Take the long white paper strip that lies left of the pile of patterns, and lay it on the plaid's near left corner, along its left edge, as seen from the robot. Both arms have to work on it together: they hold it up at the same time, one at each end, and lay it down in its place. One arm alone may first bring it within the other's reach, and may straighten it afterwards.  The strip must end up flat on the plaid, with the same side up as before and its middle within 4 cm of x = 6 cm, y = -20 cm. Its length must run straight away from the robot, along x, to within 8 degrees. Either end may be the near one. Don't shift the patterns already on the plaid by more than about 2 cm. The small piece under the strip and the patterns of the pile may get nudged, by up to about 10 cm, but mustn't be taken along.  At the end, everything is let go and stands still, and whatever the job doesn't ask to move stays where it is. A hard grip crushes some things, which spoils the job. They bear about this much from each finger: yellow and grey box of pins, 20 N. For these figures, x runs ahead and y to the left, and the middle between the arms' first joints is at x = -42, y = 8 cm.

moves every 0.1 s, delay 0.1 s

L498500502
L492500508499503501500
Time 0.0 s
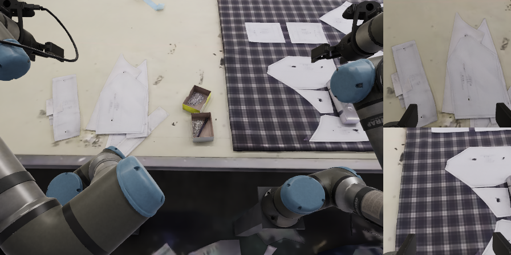C560 R612630385501587550600501497087 L390632386499588547600501499088

L483501517497507503500
L473502527496511504500
L465505536495515505500
L457510544494518506500
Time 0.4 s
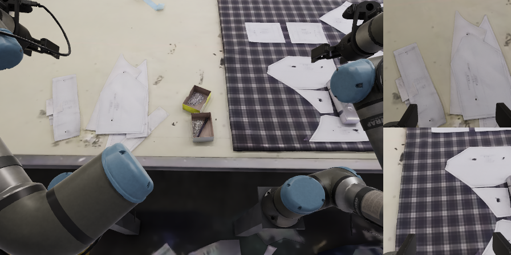C560 R612630385501587550600501497087 L384633392500590544599504490088

L450517552492520506500
L446527558492522506500
L443537563492524506500
L443548566492527506500
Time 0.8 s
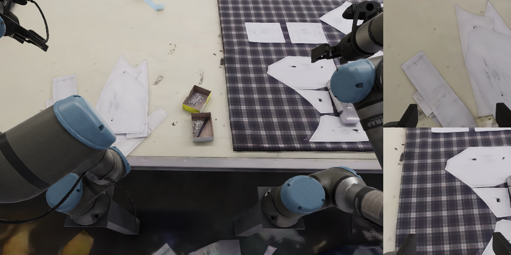C560 R612630385501587550600501497087 L365640411504594534593509465088

L443557568491527506500
L445569568491528505500
L449578565492527504500
L455584560492527503500
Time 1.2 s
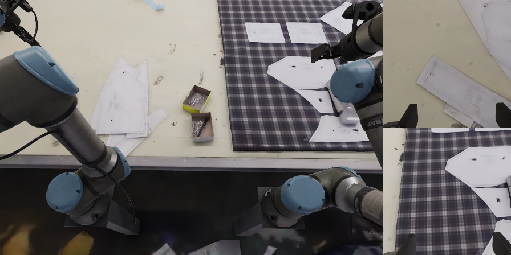C560 R612630385501587550600501497087 L345661435507597522575510434088

L460588554492526503500
L467587548493525502500
L473584540494522501500
L480577532495519500500
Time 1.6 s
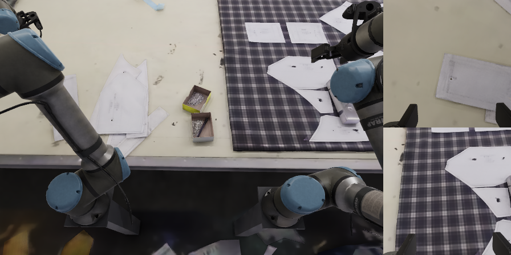C560 R612630385501587550600501497087 L331692454509599510550504413088

L485565525496516501500
L490550518497512500500
L494531511498507500500
L498515505499503500500
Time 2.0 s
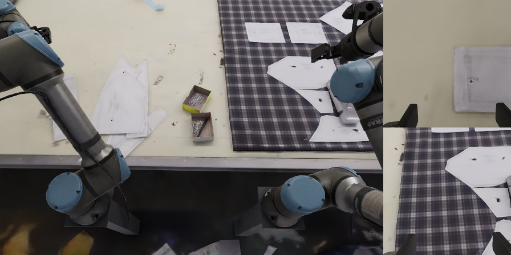C560 R612630385501587550600501497087 L325714462510599504533500406088

L500504501
hold
hold
hold
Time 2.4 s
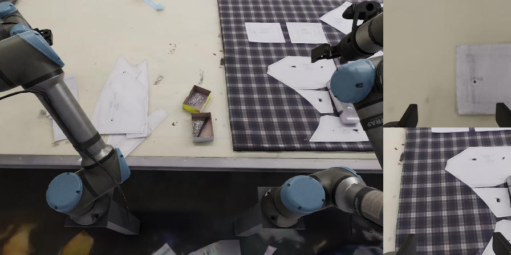C560 R612630385501587550600501497087 L325717463510599503531500405088

hold
L503505500500500500490
L505510500500500500490
L507514500500500500479
L507515500500499500489
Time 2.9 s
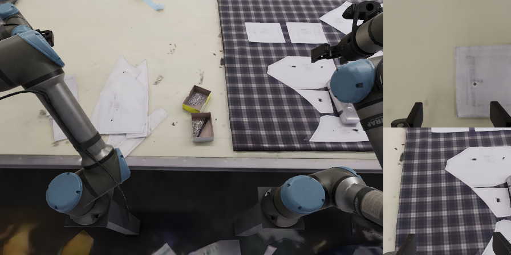C560 R612630385501587550600501497087 L326718462510599503531500405077

L507515499500499500478
L507515499500499500489
L507515499500500500478
L508516499500500500489
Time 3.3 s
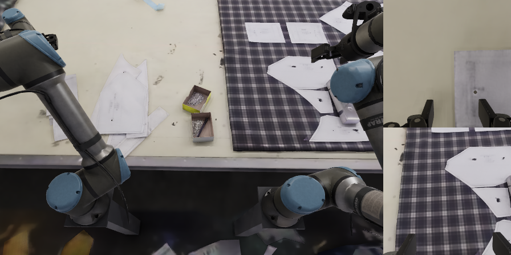C560 R612630385501587550600501497087 L328723462510599503532500405055

L507516499500500500484
L505517500500499500493
L503517500500499499492
L502517500
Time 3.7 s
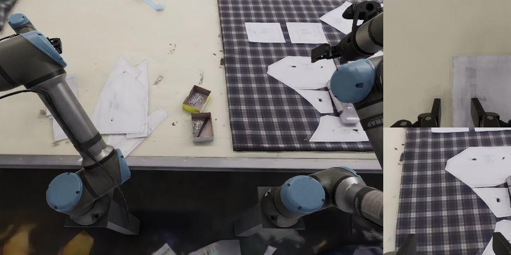C560 R612630385501587550600501497087 L330729462510599504533500405038

L501514500
L500512500
L500507500499500500464
L500504499499500500464
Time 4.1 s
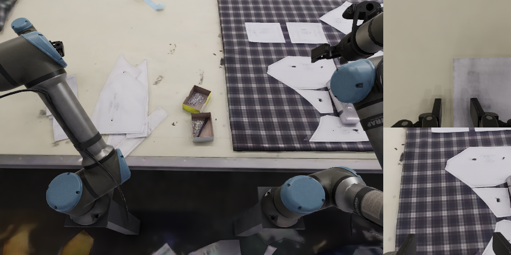C560 R612630385501587550600501497087 L331733462510599504533500406035

L500502500500500500466
L500501500500500500483
L500501500500500500492
L500500500500500500492
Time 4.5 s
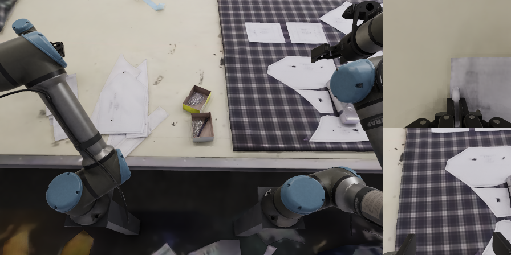C560 R612630385501587550600501497087 L330734462510599503533500406008

L500501500500500500492
hold
hold
hold
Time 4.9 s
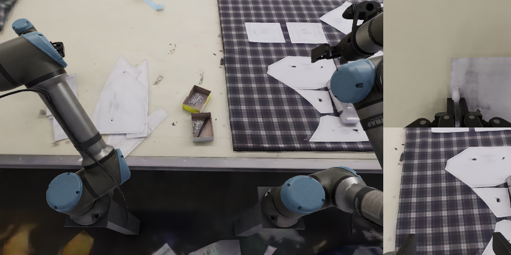C560 R612630385501587550600501497087 L330734462510599503533500406008

hold
L500495500
L500490500
L500485500501500499492
L500482501503500498492
L500482500504500495492
L500482499505500494492
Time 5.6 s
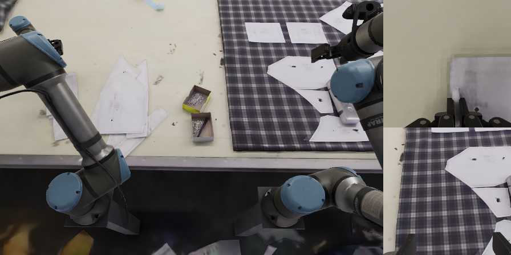C560 R612630385501587550600501497087 L331730462512599505533500406008

L500483499506500492492
L500482500507501492492
L500483499507501491492
L501483499507501491492
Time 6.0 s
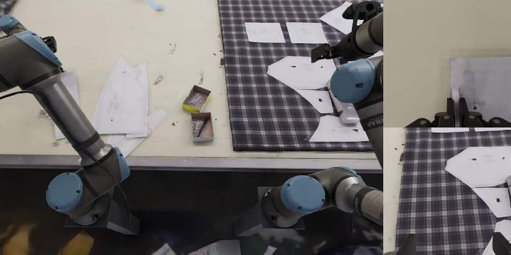C560 R612630385501587550600501497087 L331724462522597512532504405008

L501483499507500491492
L501483499507500491492
L500483499507501491492
L500483498507501491492
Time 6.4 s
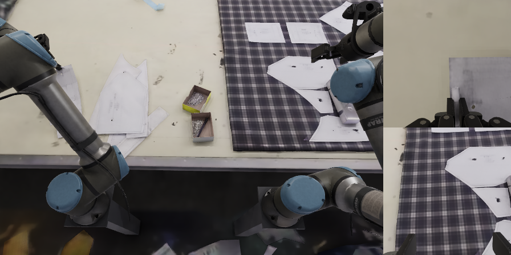C560 R612630385501587550600501497087 L332719462533592520532509406008

L500482499507501491492
L500482499507501492492
L500488499504501495492
L499493500
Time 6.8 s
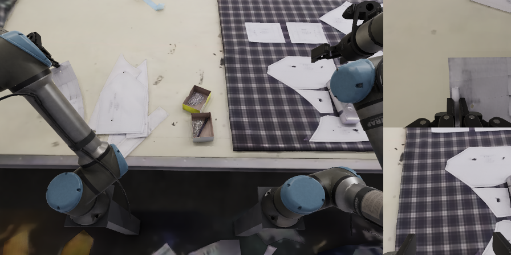C560 R612630385501587550600501497087 L332714462543586527532513406008

L499497500
L500498500
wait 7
L501500502
L505501506498499500492
L510503513496497501492
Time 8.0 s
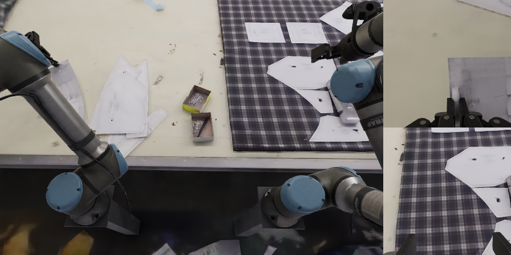C560 R612630385501587550600501497087 L332712462543586527532513406008

L517506520494496501492
L523508526492495502492
L530508531491494503492
L536509536489492504492
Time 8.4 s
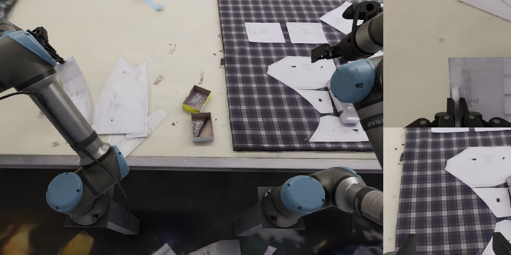C560 R612630385501587550600501497087 L338713469540589523537507407008

L542510539489491505492
L548510543489490506492
L555511543490489507492
L559510544491487508492
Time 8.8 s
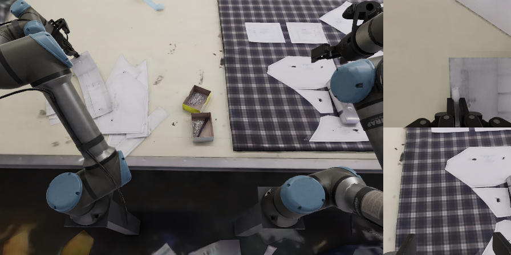C560 R612630385501587550600501497087 L354716484532594515547498412008

L564510543492486509492
L568510543493485509492
L573510541494485509492
L576509537496485510492
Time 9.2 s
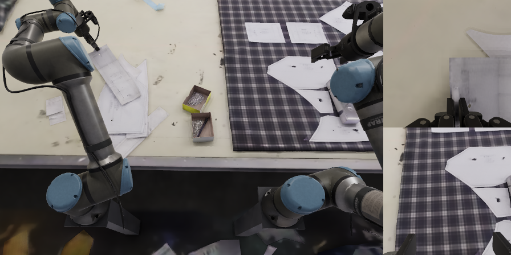C560 R612630385501587550600501497087 L377719499519598510563496422008

L578507533498486510492
L578506529500486509492
L575505525501486508492
L572505520502486508492
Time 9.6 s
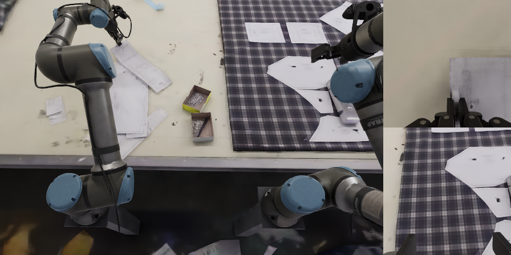C560 R612630385501587550600501497087 L404720512505599510576503435008

L568505516503488507492
L562504513504489506492
L554504509503491504492
L544503506503492504492
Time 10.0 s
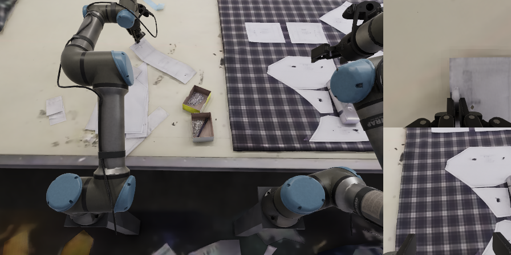C560 R612630385501587550600501497087 L428721518495599515584512447008

L533503503502495502492
L520503502502497502492
L509502501
L502503500
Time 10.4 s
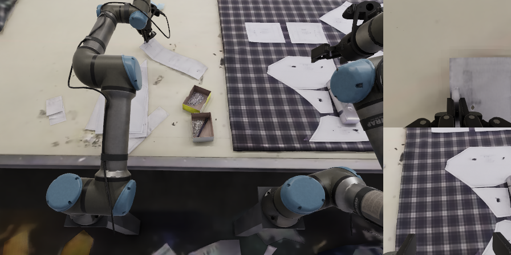C560 R612630385501587550600501497087 L439721519491598517587516453008

L500503500
L500502500
hold
L500503499
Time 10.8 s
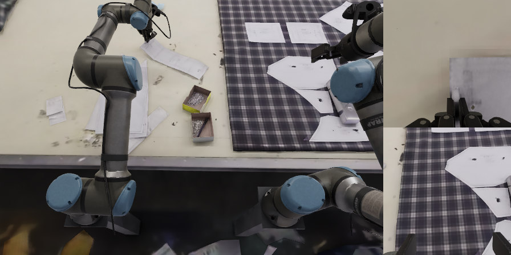C560 R612630385501587550600501497087 L440721519490598517587517453008

L500503500
L500502500
hold
hold
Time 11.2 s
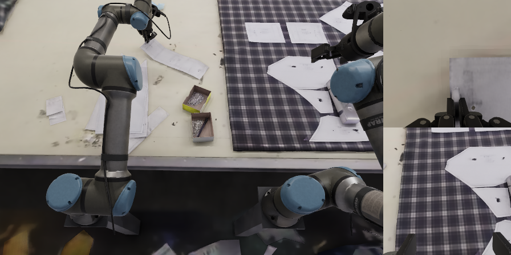C560 R612630385501587550600501497087 L440722519490598517587517453008

hold
R499500501
R498500504500498499500
R495499509499495497500
R492499515498491496500
R489499519498488494500
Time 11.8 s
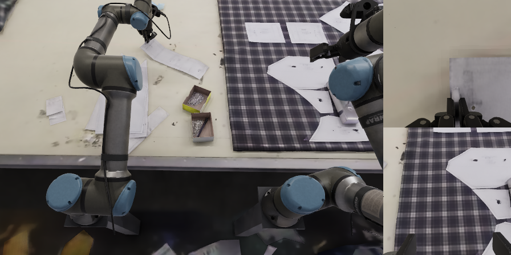C560 R611630387501587549600499501087 L440722519490598517587517453008

R487500523497485493500
R484500528497483492500
R481501533496481492500
R477504536496479491500
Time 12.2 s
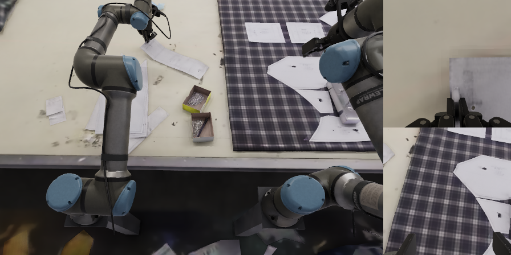C560 R606630396499589546598490520087 L440722519490598517587517453008

R475506540496476490500
R472509543496474489500
R470511545495473489500
R467514547495471489500
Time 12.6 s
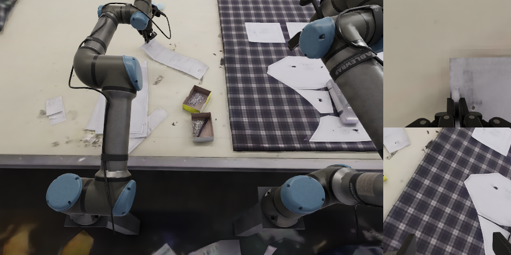C560 R597632410498591541585480548087 L440722519490598517587517453008

R466518548495470489500
R464523549495468489500
R461526550495468490500
R459531550495467490500
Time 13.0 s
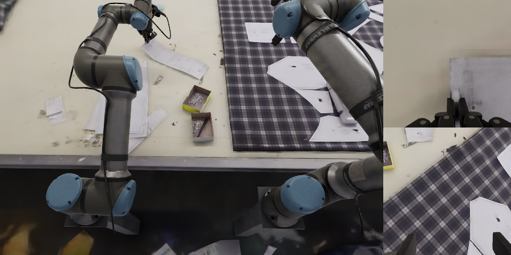C560 R584639427497594534558474577087 L440722519490598517587517453008

R458535549495466490500
R458540548494466490500
R457542546494466491500
R457546544494466492500
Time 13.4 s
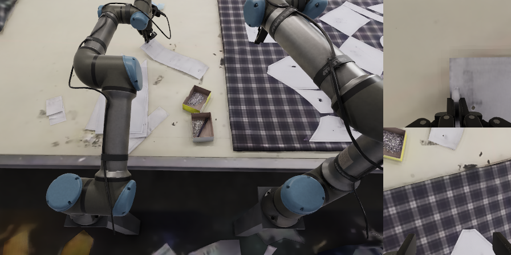C560 R569652445496597525517476595087 L440722519490598517587517453008

R457550540494466493500
R458552538494467493500
R460554535495468494500
R461555532495469494500
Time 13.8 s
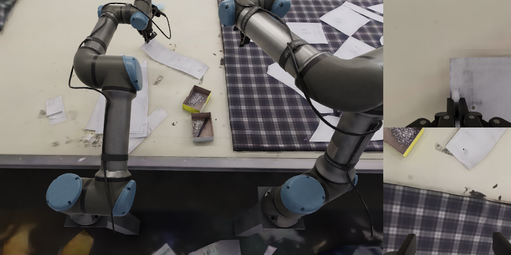C560 R554670459496599516474483595087 L440722519490598517587517453008

R463556528495470495500
R464554524495471496500
R468553520495473497500
R470550518495475497500
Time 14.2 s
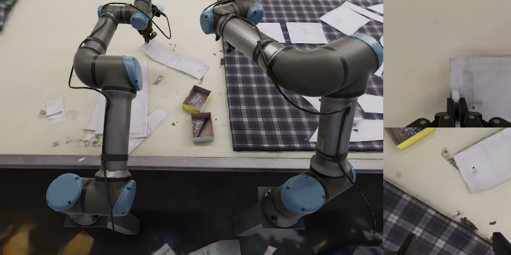C560 R541690469498600509440491580087 L440722519490598517587517453008

R473549515496477497500
R476544512496479498500
R480540509497482498500
R483533507497485499500
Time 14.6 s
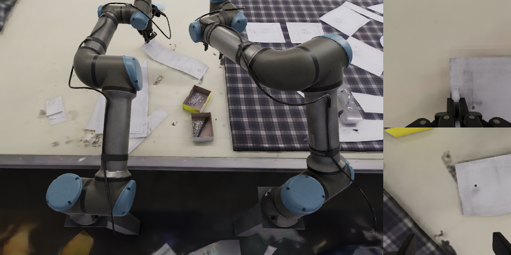C560 R532706474499600503420497560087 L440722519490598517587517453008

R487528505497488499500
R490520504498491500500
R494513502499495499500
R497506500
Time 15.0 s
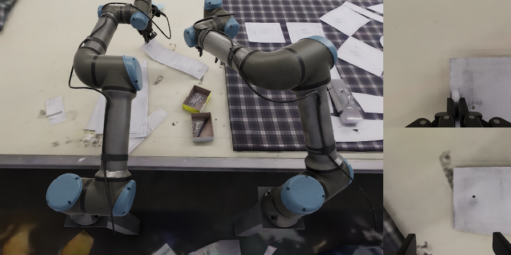C560 R527715476500600500412500548087 L440722519490598517587517453008

R500503500
hold
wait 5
R498504498500500500490
R497509496500501500490
